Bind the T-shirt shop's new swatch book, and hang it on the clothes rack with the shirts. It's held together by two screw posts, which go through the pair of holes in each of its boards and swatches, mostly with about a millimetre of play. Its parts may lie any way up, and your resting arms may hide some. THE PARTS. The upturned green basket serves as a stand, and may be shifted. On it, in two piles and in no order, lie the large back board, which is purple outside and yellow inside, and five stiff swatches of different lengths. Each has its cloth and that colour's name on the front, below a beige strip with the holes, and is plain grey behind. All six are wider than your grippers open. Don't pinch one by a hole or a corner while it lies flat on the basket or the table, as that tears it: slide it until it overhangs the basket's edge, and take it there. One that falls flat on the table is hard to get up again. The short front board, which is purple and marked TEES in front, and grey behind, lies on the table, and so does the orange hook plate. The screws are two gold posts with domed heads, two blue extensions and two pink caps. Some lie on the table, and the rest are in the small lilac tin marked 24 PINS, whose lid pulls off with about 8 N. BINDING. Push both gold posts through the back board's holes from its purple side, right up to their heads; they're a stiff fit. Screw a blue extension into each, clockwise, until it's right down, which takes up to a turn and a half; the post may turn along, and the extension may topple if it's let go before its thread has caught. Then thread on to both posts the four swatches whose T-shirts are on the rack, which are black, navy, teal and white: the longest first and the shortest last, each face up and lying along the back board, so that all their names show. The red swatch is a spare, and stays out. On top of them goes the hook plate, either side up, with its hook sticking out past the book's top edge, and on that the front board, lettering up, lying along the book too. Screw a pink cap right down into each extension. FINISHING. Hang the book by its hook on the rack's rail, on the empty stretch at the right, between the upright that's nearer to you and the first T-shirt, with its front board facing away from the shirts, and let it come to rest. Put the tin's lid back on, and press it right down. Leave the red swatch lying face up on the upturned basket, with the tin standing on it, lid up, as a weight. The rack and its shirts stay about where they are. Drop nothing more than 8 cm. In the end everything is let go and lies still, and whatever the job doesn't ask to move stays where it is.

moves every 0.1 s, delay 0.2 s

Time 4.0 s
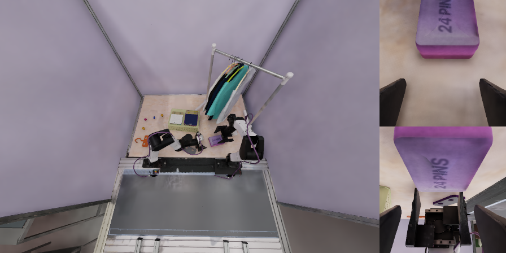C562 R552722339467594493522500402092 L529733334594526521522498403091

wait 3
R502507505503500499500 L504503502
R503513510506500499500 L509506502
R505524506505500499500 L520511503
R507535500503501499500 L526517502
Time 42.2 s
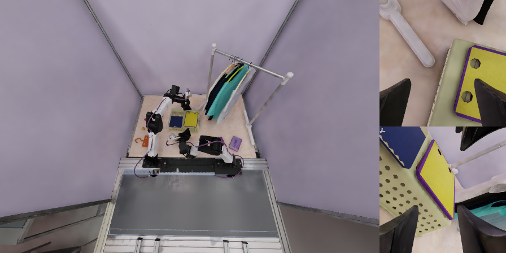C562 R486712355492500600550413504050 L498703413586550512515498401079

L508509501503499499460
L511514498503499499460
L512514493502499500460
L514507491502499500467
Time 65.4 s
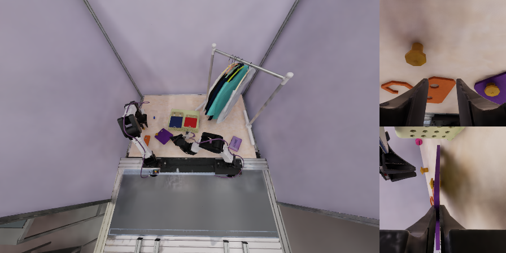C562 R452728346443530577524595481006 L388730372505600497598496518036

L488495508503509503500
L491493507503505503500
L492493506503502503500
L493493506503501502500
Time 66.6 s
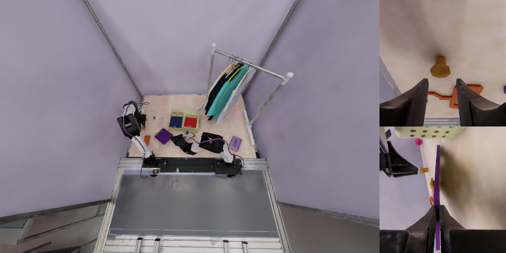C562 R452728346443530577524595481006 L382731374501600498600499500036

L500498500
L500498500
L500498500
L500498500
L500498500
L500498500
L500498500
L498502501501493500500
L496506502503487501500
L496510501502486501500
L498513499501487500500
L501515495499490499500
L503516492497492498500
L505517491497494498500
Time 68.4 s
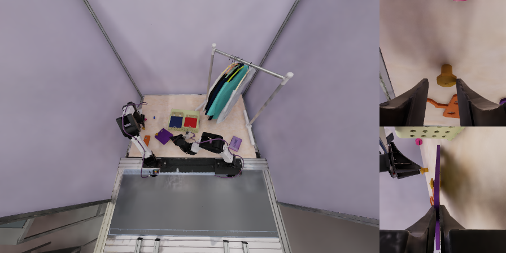C562 R452728346443530577524595481006 L380734375499600502599500515036

L505512493496498498500
L505512492496498498500
L505512492496498498500
L505511493496499498500
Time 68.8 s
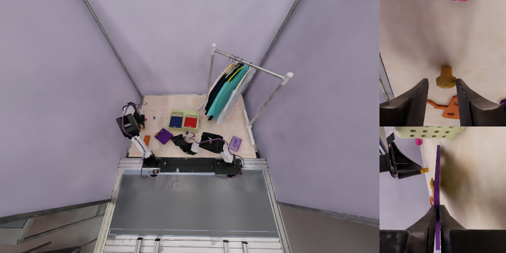C562 R452728346443530577524595481006 L380734374499600502599500515036

L503509495497499499500
L502507497
L502507498
L501505499
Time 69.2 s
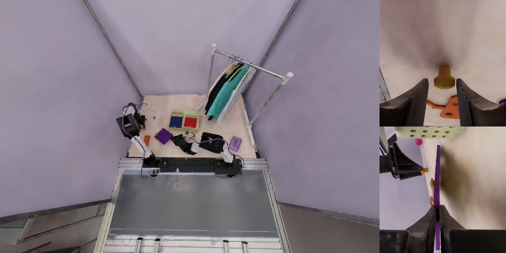C562 R452728346443530577524595481006 L380736373500600500599500517036

L501502500
hold
hold
hold
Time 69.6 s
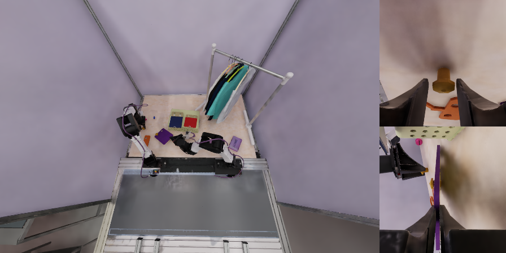C562 R452728346443530577524595481006 L381737372501600498598500517036

L500498500500500500473
L500498500500500500473
L500498500501500500482
L500498500500500500486
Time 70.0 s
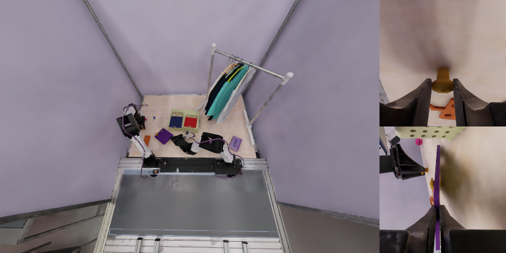C562 R452728346443530577524595481006 L381737372501600498598500517026

L500498500500500500486
L500498500500500500486
L502492496499500499490
L504486492497500498490
L504473494498500498490
L505459496499499499490
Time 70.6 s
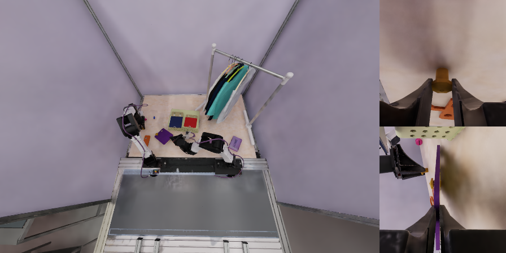C562 R452728346443530577524595481006 L381737372501600498598500517024

L525451502502485499490
L547449504503471499490
L574456500502461498490
L590465497500456496490
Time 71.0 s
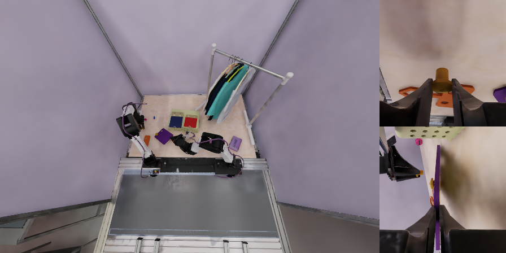C562 R452728346443530577524595481006 L383731371502600495597499523024

L594484494499457494490
L590498494498458493490
L565512495497467495490
L542519498499475497490
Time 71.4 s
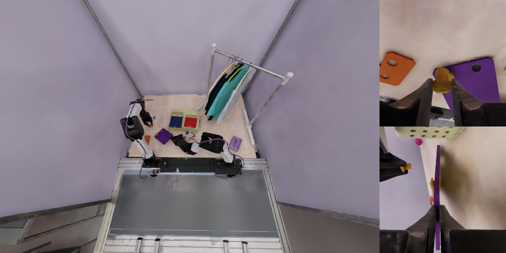C562 R452728346443530577524595481006 L408723370504600496584499554024

L520518501500484498490
L508515501501490498490
L505507503502495498490
L504504502502497498490
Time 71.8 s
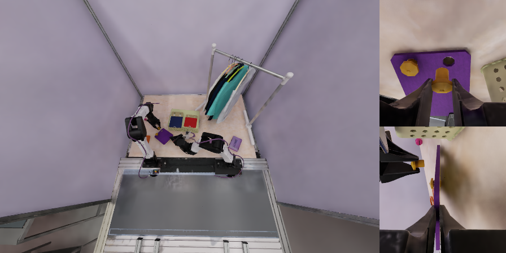C562 R452728346443530577524595481006 L422729367507599491570501571024

L503501502
L503500501
L503499500
L504499499
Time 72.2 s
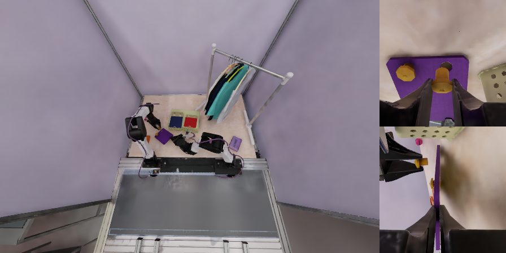C562 R452728346443530577524595481006 L422730368507600493568501573024

L503498499
L502498500
L501497501
L500498501
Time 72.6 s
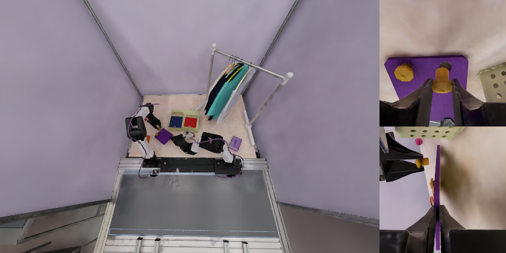C562 R452728346443530577524595481006 L422731368508599493568500573024

L500498500
L500498500
L500498500
hold
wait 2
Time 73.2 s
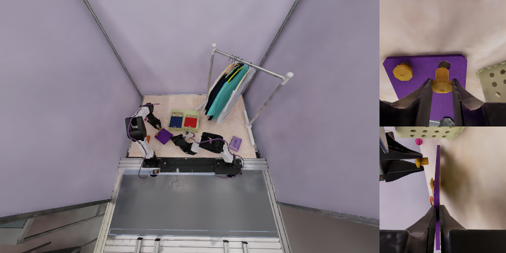C562 R452728346443530577524595481006 L423730368508599493568499574025

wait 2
L501502502501500501490
L502504503502500501490
L504506502
L505507501
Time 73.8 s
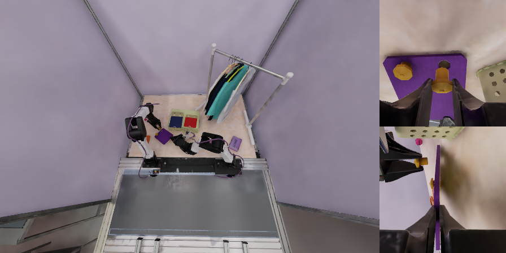C562 R452728346443530577524595481006 L423730368508599494568499574025

L506505501
L505505500
L505505500
L504506499501500501490
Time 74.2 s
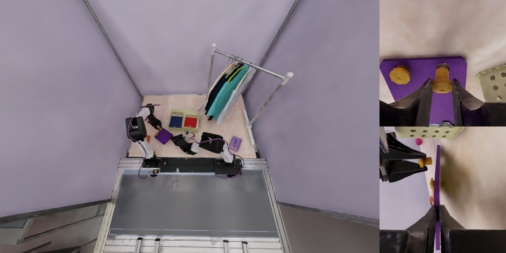C562 R452728346443530577524595481006 L424732367508599494567499574025

L504506499
L503504500
L501502501
L501500502
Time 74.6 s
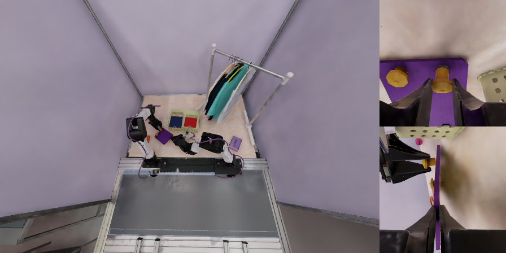C562 R452728346443530577524595481006 L425734366508600494567499574025

L501500502
hold
hold
hold
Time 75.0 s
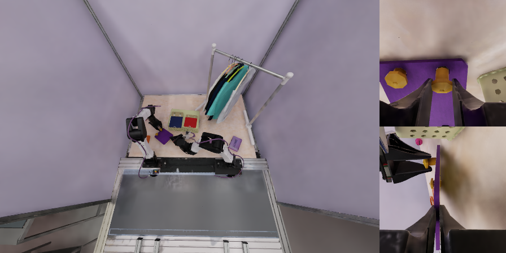C562 R452728346443530577524595481006 L425734366508600495567498574025

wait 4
L501500499
L503501497
L505500495
L507499493
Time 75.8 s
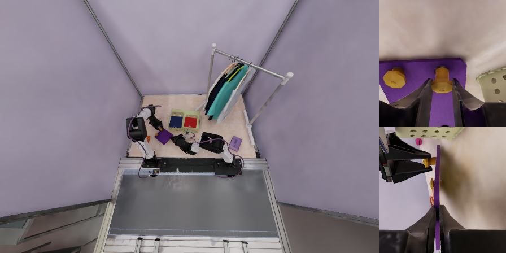C562 R452728346443530577524595481006 L425734367508600495567498574025

L506499494
L505499495
L506501493495500496490
L506502490492501493490
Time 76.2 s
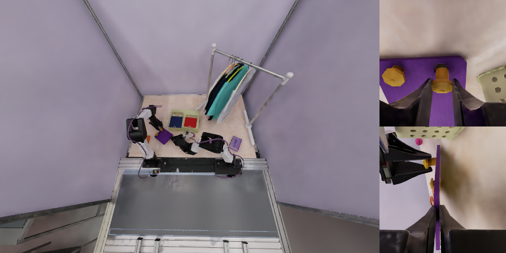C562 R452728346443530577524595481006 L426734366506600497567498574025

L505503490488501489490
L504504491485501486490
L502507495484501484490
L500508498486501484490
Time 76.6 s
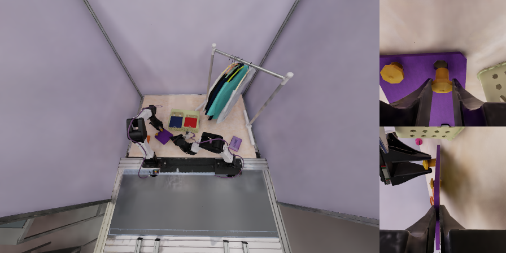C562 R452728346443530577524595481006 L427734365508599494568499574024

L500508497489501488490
L500509499492501490490
L499510501494501492490
L498512502494501493490
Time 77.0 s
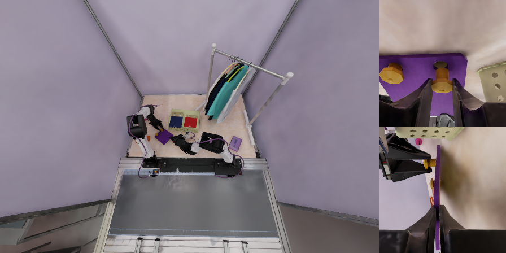C562 R452728346443530577524595481005 L427734365520597484567498574025

L498514502495501494490
L498515502496501495490
L498515502497501496490
L499515502497501497490
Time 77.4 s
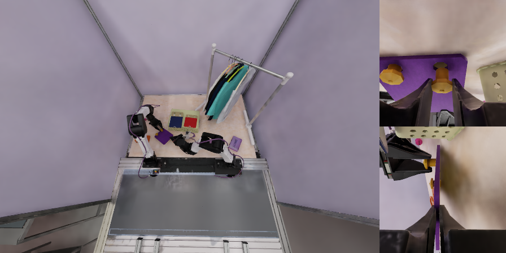C562 R452728346443530577524595481005 L427734365525595481567498575025

L499515502497501498490
L499515502497501498490
L498515502497501498490
L498515502497501498490
L499514500497501498490
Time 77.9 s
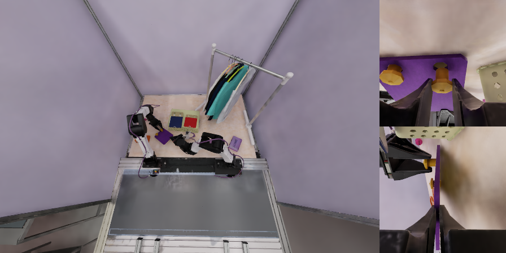C562 R452728346443530577524595481005 L427734365526595480567497574025

L499514501
L499514501
L499514501
L499514500
L499514501
L499514500
L499514501
L499514500
L499514501
L499510500498501500490
L499506500498501501490
L498502501500500502490
L497498503501500503490
L495496506504500506490
L494494509506500508490
L493495511510500512490
L493494512513500514490
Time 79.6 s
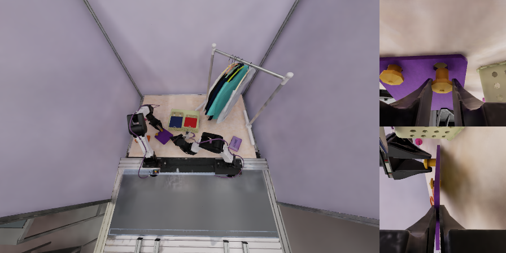C562 R452728346443530577524595481005 L427735366525595480567498574024

L495494507512499512490
L497495503509499510490
L497499501505499507490
L498502499503499504490
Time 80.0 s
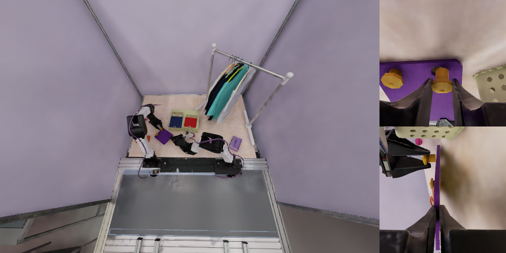C562 R452728346443530577524595481006 L425734368515598489568498573025

L500502498
L500502496500499501490
L501500496
L501500496
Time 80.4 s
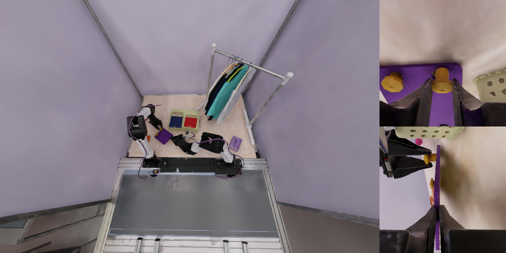C562 R452728346443530577524595481005 L425735368511599493568498573025

L501500496
L501500496
L501500496
L500500496
L500500497
L500500497
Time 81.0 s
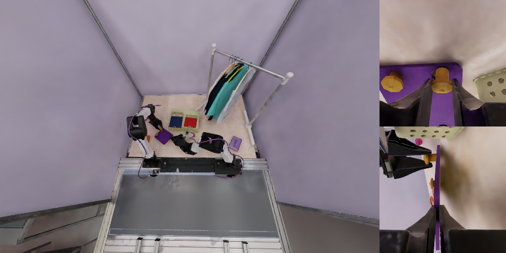C562 R452728346443530577524595481005 L425735368511599493567498574025

L500500497
L500500497
L500500497
L500500497
L500500497
L500500497
L500500497
L500500498
L501500498
L500500498
L501498498
L502496499
L504496499
L506495502
L505497506
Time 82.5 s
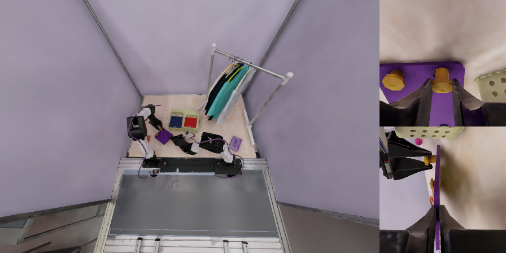C562 R452728346443530577524595481006 L425735367510599492568500574025

L504499507503499499490
L504500507503498499490
L505501506503498498490
L505501506503498498490
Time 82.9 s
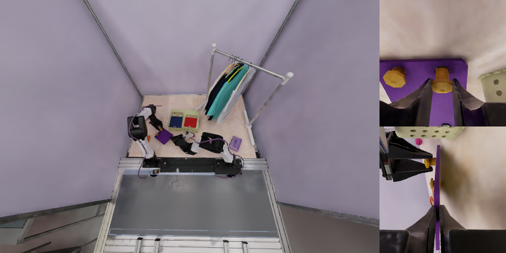C562 R452728346443530577524595481006 L426735366508599490568502573025

L505500507503499498490
L505499507503499498490
L505499507503499498490
L505499507503499498490
L505499507503499498490
L504499507503499498490
L504499506503499498490
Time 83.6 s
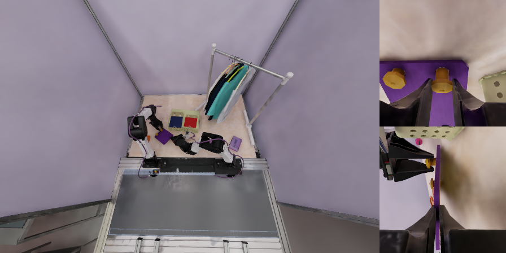C562 R452728346443530577524595481005 L426735366507599490568502573025

L504499506503499498490
L503499506503499498490
L503499505
L503499504
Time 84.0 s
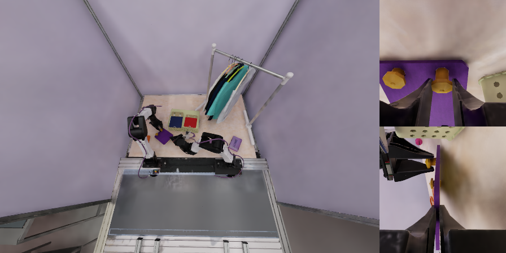C562 R452728346443530577524595481005 L426736366507599490568502574025

L503499504
L502499503
L502499502
L501499502
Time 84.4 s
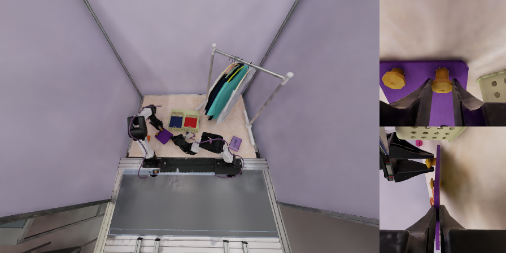C562 R452728346444530577524595481005 L426735367508599491567501574024

hold
hold
hold
L501499495496501497490
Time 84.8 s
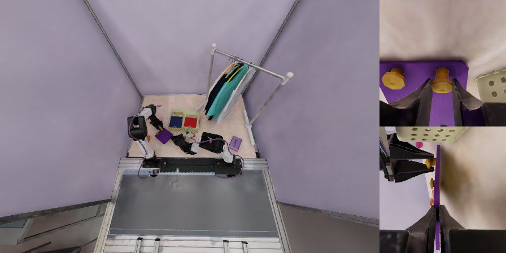C562 R453728347445530578524595481006 L427735367509599492567500574024

L502499491492501493490
L501501492489501489490
L501504495487501485490
L501506496487501485490
L502508497489501487490
L500509498492501490490
L500508498494502493490
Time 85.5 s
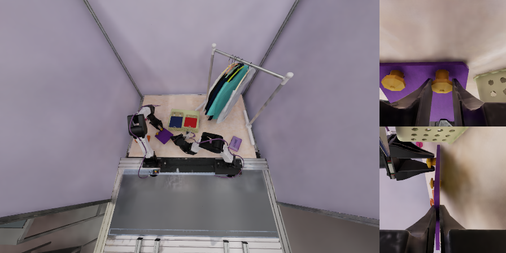C562 R453728347445530578524595481006 L426736367519597485566498575024

L500509498495501495490
L500509498495501496490
L500509498496501497490
L500509498496501497490
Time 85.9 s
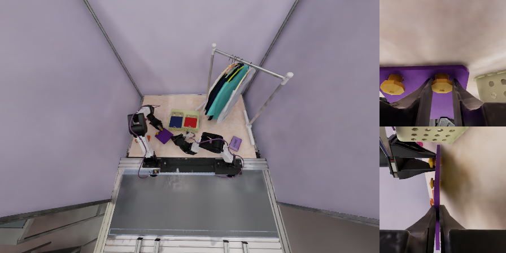C562 R453728347445530578524595481006 L427737367524596482567497575024

L500509498496501497490
L500509498496501497490
L500509498496501497490
L500509498496501497490
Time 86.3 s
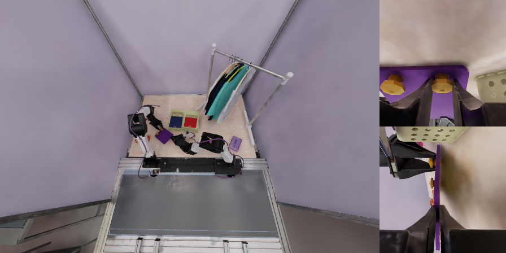C562 R453728347445530578524595481006 L427737367524595482567497574024

L500509498497501498490
L500509498497501498490
L500509498497501499490
L500509498497500499490
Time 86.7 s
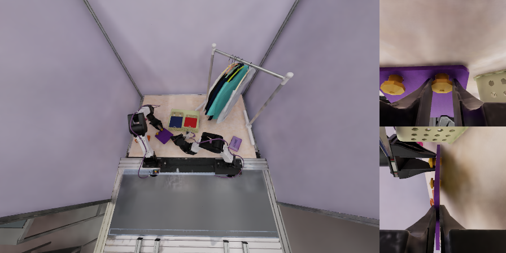C562 R453728347445530578524595481006 L427737367525595481567497574024

L500509498497500499490
L500509498497500499490
L500505499497500499514
L499502499497501499512
L499502499497501499511
L496500499
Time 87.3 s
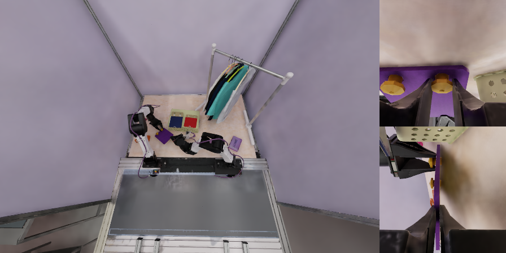C562 R452728346444530577524595481006 L427738367527594480567497575030

L495493496496501501500
L494486492494501501500
L491476499497501501500
R502500501 L487466507501501502500
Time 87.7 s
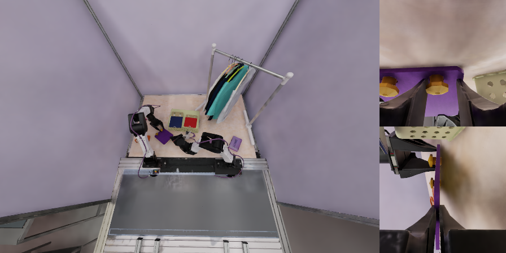C562 R452728346443530577524595480005 L427738367528594479566497575036

R503500501500501497495 L491463524512499501500
R505503500499500493495 L497463538523497500500
R503488498500498494495 L504458546532495498500
R501473497501496496495 L509447555540494496500
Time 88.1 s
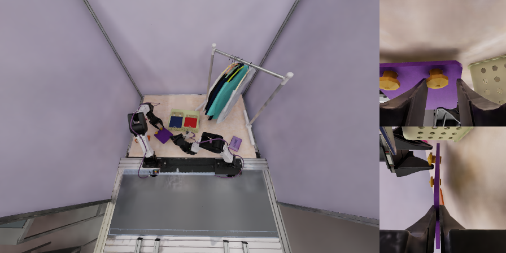C562 R452726347443528578521596481006 L427732369529594479567496574036

R495458491512484499495 L511444554542494495500
R488447484522472502495 L513448548539495494500
R493455488534468498495 L509465529526497497500
R500463495543468495495 L505479515515498498500
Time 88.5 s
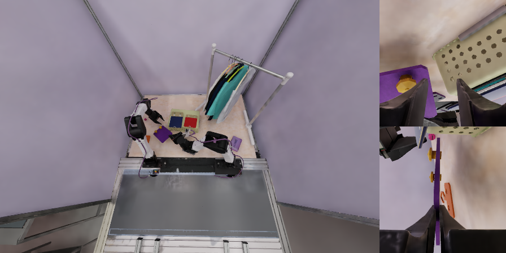C562 R450718344436526573523596486006 L431720382535593511563468571037

R504468501552471491495 L499489509509498501500
R503469498558473490495 L495492504505498502500
R500471494564475489495 L494493502504498504500
R499473492567477489495 L493492501504498504500
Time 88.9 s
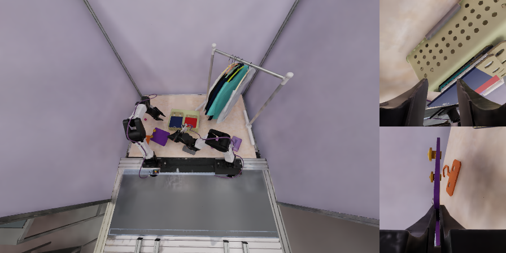C562 R449711342416511553528592527006 L435714387540588525560454566037

R500476494569481490495 L493493501504498504500
R500477498570484492495 L492493501504498504500
R499476500570487495495 L493493501503498504500
R499475502570489498495 L493496501502498504500
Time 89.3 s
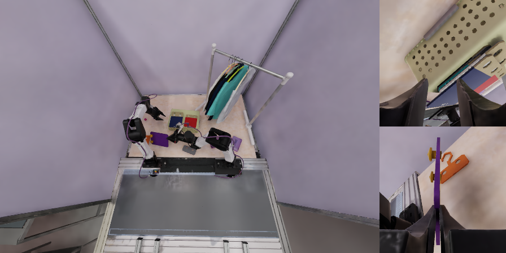C562 R448708336404500527523557579006 L435714387540588526559453566037

R498475504570490500495 L493500500501498504500
R497475505570491502495 L495503500
R496478505571491503495 L497503500
R496481505572491504495 L499501500
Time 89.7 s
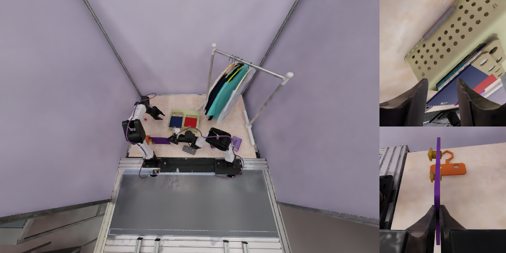C562 R447708332400498506506500600006 L434712387538588529560453565037

R495488504572491504495
R495497503571491502495
R495512501569490497495
R496526499566489492495
